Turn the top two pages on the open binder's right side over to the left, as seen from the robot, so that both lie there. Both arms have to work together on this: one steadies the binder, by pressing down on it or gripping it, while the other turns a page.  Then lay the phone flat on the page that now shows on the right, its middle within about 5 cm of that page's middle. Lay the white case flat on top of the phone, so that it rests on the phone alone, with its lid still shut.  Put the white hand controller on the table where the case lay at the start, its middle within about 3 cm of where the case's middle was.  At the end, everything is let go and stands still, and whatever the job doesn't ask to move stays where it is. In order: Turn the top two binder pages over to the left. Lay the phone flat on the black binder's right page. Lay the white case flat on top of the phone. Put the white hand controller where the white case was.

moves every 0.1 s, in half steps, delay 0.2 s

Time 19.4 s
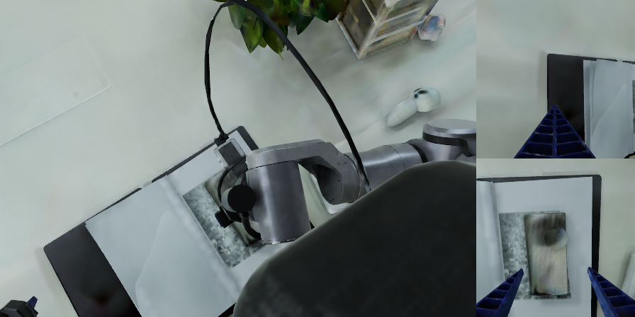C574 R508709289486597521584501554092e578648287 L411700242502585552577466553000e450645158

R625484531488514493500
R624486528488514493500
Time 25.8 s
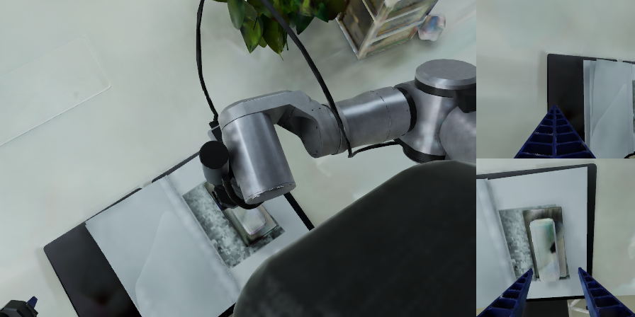C574 R507702290496600508589500546066e570634302 L411700242502585552577466553000e450645158

R602498555503550499500
R599498553503550499500e598454504
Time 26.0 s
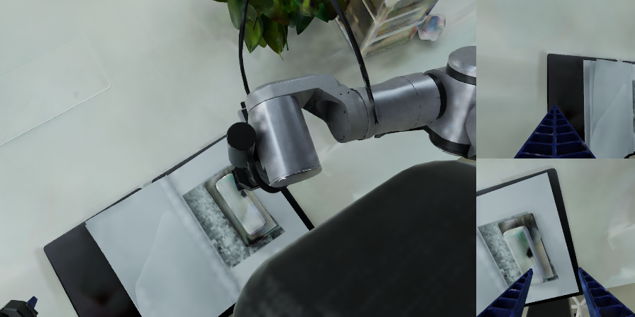C574 R517700296498599510596499530066e580631304 L411700242502585552577466553000e450645158

R602498555503550499500e596444501
R603496557504548497500
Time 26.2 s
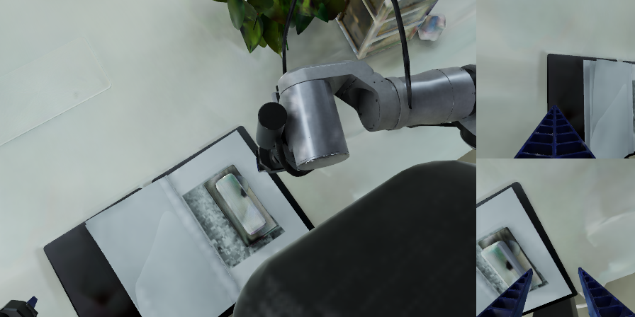C574 R527700302500599511599499511066e590628304 L411700242502585552577466553000e450645158

R602498555501548498500
R601498556503550499500
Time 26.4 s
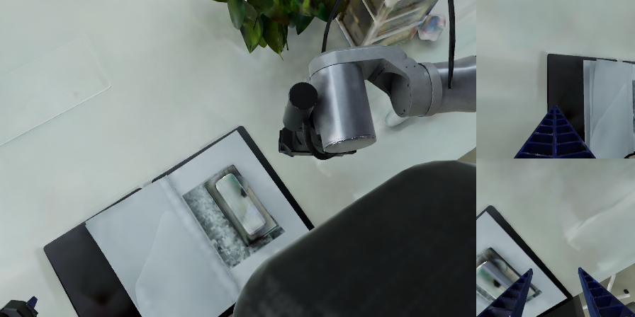C574 R538700308502599512600499493066e600622304 L411700242502585552577466553000e450645158

R605498558504552497500
R604498556502550497500
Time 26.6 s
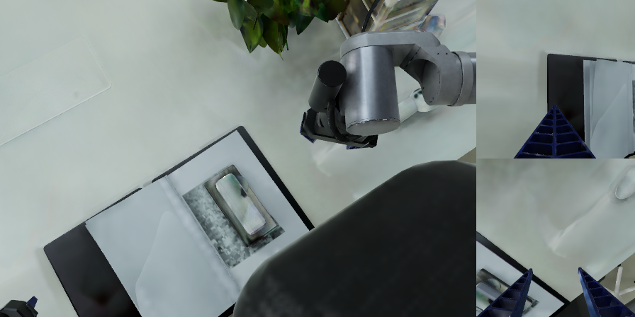C574 R548700314504599512597499475066e608617302 L411700242502585552577466553000e450645158

R605498558501550498500
R605498558503550499500
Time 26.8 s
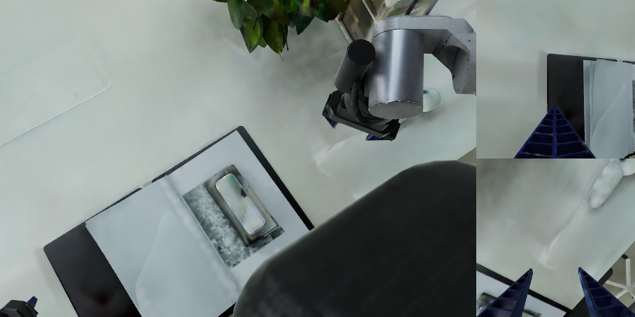C574 R558699320507599512590498457066e615612299 L411700242502585552577466553000e450645158

R607496559504552497500e538466473
R606496557504552497500e529474477
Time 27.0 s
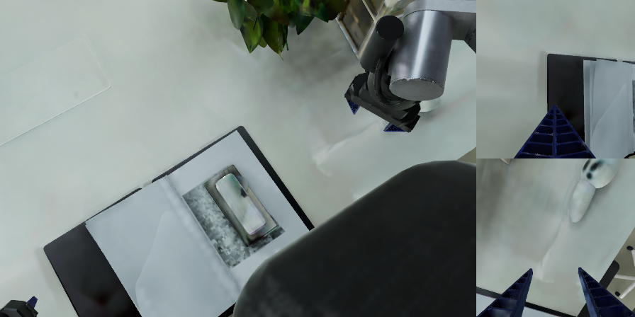C574 R568699326509599511581499442066e620607297 L411700242502585552577466553000e450645158

R605498558504552497500
R607498559502550497500
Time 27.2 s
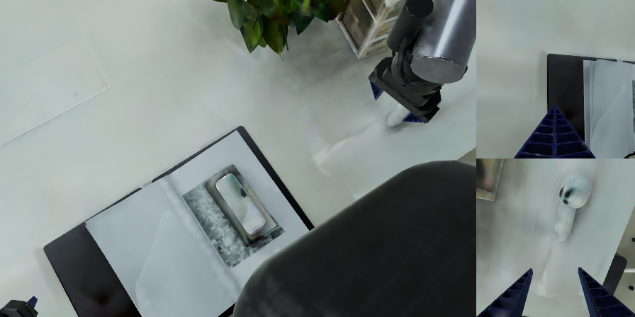C574 R579699331511599510569499428066e623603294 L411700242502585552577466553000e450645158

R585498545501540498500
R566498534503530499500
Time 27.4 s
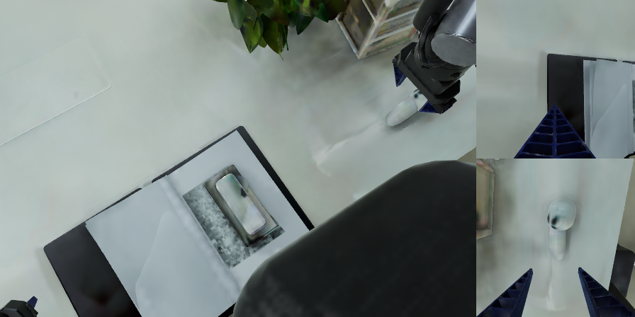C574 R589698337514599508554500416066e625601293 L411700242502585552577466553000e450645158

R532498516501516498500
R513498505
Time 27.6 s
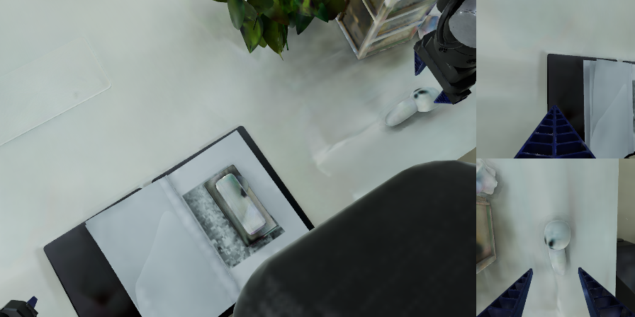C574 R597698342515599507543500410066e626600292 L411700242502585552577466553000e450645158

hold
hold
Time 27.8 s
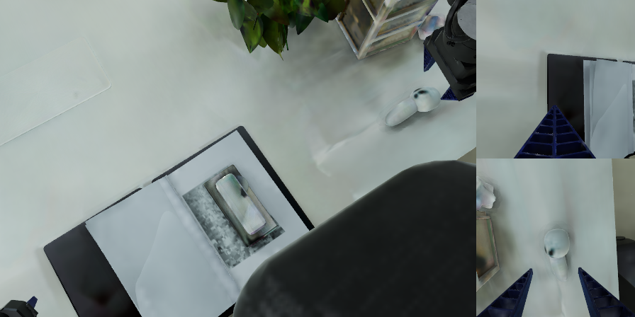C574 R599698343516599507539500408066e626600292 L411700242502585552577466553000e450645158

hold
hold
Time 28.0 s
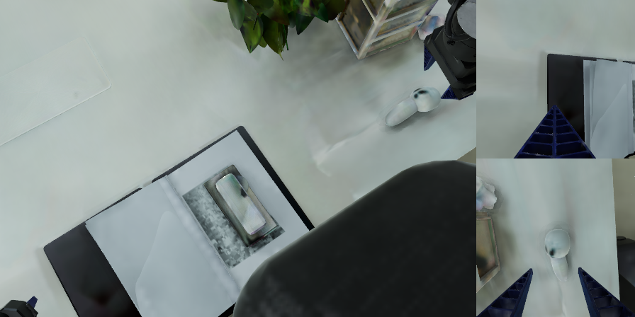C574 R600698343516598507538500408066e626600292 L411700242502585552577466553000e450645158

R505536498500498500519
R512568500500500500519
R513578493497502501511
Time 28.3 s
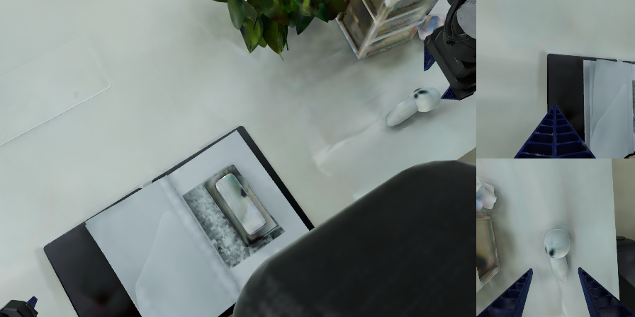C574 R600699344516598507539500408070e626601292 L411700242502585552577466553000e450645158

R512568500
R511556501
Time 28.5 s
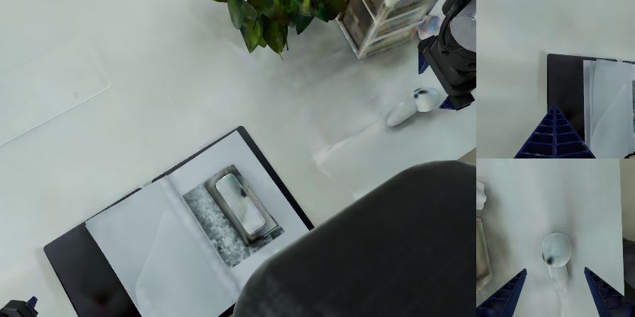C574 R601707343516599507539500408083e625606292 L411700242502585552577466553000e450645158

R508548502
R505534503
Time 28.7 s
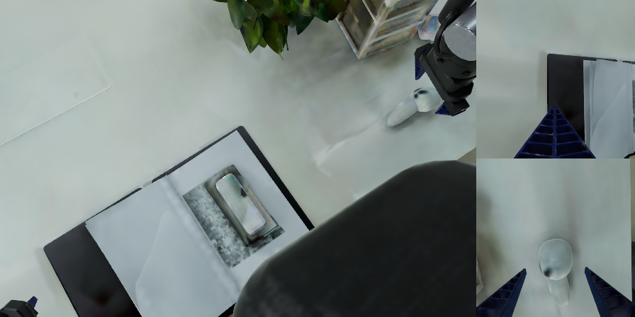C574 R602713343516599506539500408084e623611292 L411700242502585552577466553000e450645158

R503526502
R503512504
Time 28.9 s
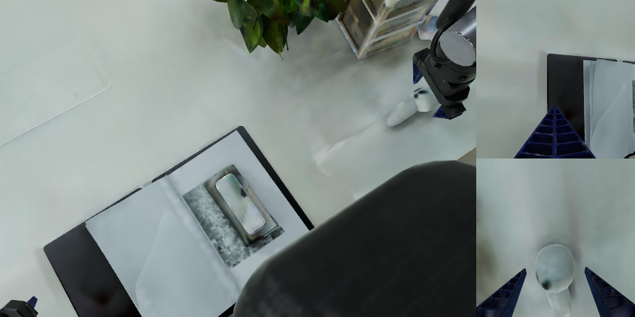C574 R603718343516599506539500408084e622614291 L411700242502585552577466553000e450645158

hold
hold
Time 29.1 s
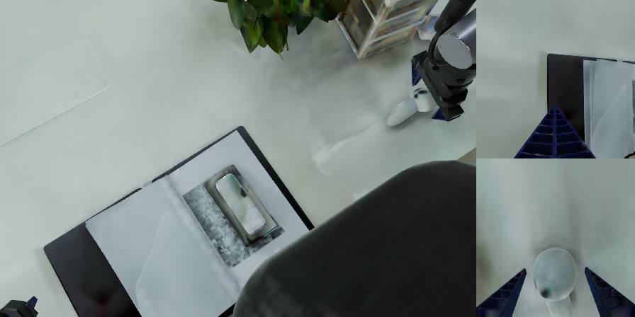C574 R603720343516599506539499408084e621615291 L411700242502585552577466553000e450645158

hold
hold
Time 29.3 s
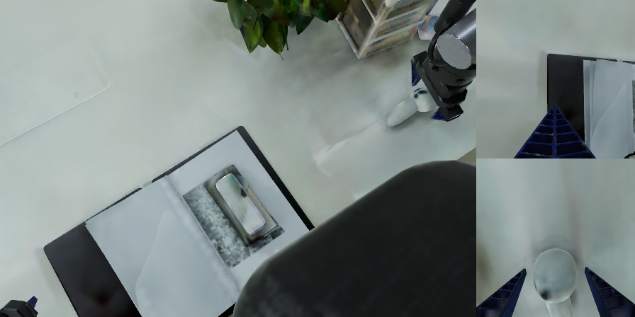C574 R603720343516599506539500408084e621616291 L411700242502585552577466553000e450645158

R500500500502500501460
R500500500500500500460
R504500497501500498460
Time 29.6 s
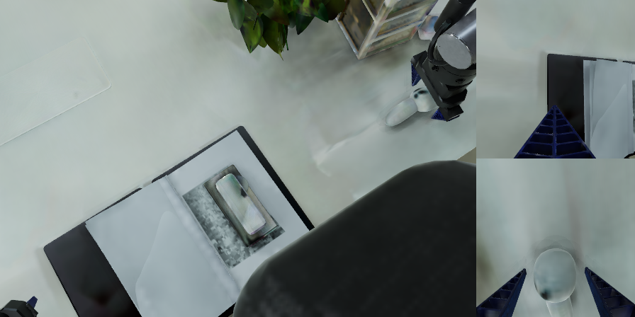C574 R603720344515599506539500408077e621616291 L411700242502585552577466553000e450645158

R502498501501500498460
R499500497500500500460
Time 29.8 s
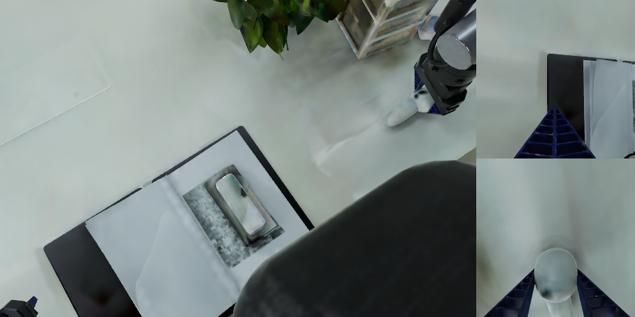C574 R603720344516599507539500408054e621616291 L411700242502585552577466553000e450645158

R500500500500500500460
R502490501
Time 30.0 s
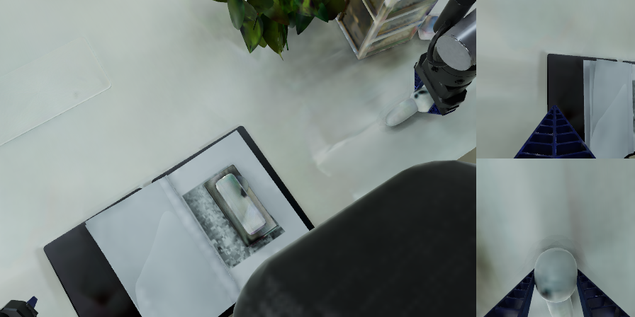C574 R603720343516598507539500408054e621616291 L411700242502585552577466553000e450645158

R502480501
R490450494
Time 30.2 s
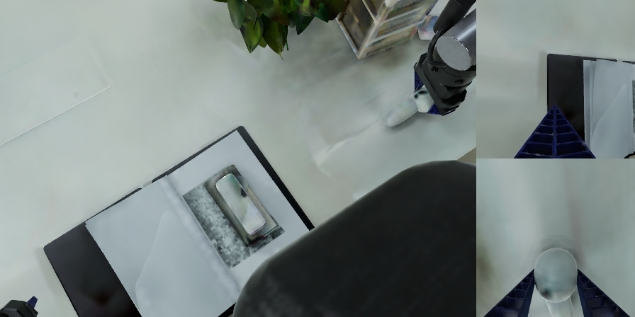C574 R603720343516599507539500408054e622615291 L411700242502585552577466553000e450645158

R476428489
R443446466500484500490
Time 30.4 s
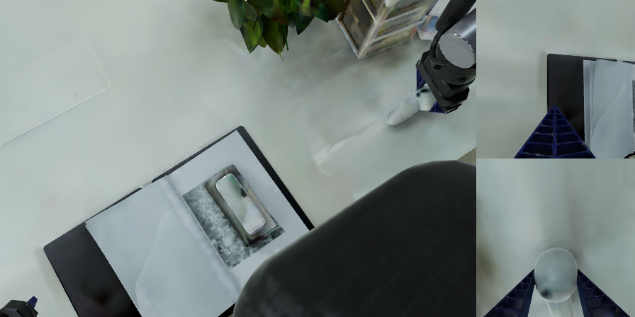C574 R603717343516598507538500408054e623613291 L411700242502585552577466553000e450645158

R415476439500468500490
R400496421499462502490
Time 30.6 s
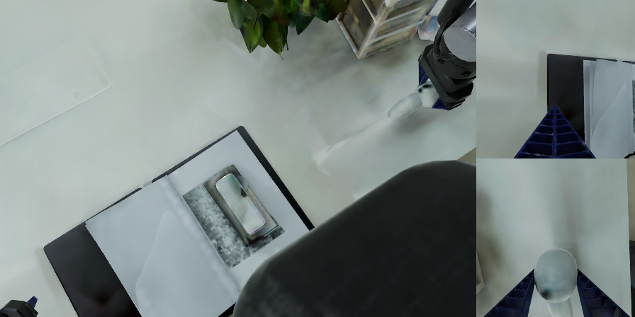C574 R600710342516598507540500408054e624608291 L411700242502585552577466553000e450645158

R403500423499464502490
R397502422499464502490
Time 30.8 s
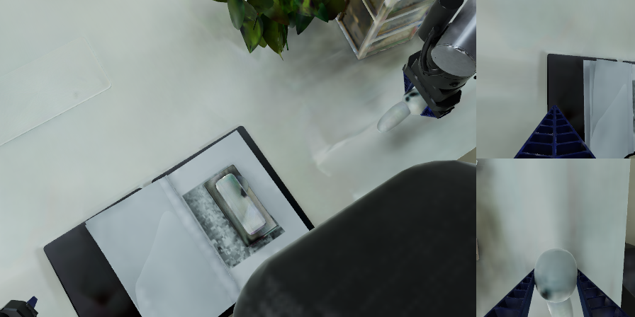C574 R591708335515598509550500414054e625607291 L411700242502585552577466553000e450645158

R394502423499464502490e474556502
R394502423499464502490e467566502
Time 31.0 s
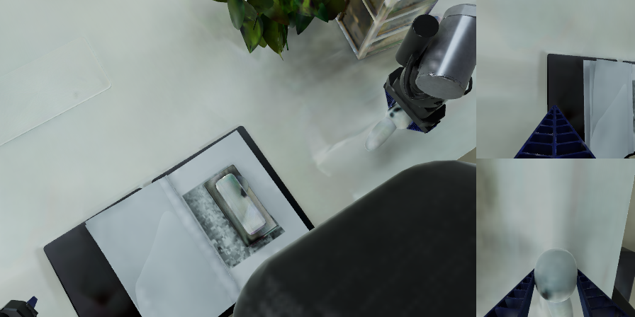C574 R582708328514598511561500421054e624610291 L411700242502585552577466553000e450645158

R393502425499464502490
R404514433501470503490
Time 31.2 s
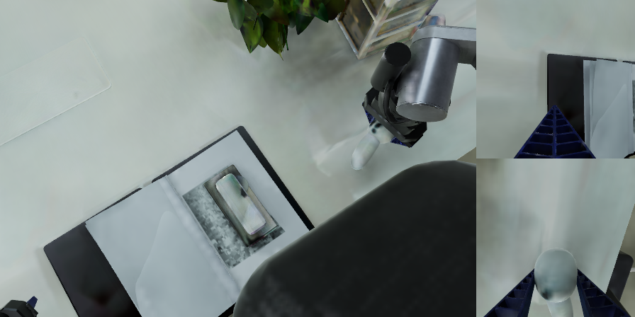C574 R572709320513598512571499429054e621615292 L411700242502585552577466553000e450645158

R416528442500476504490
R445544458497486501490
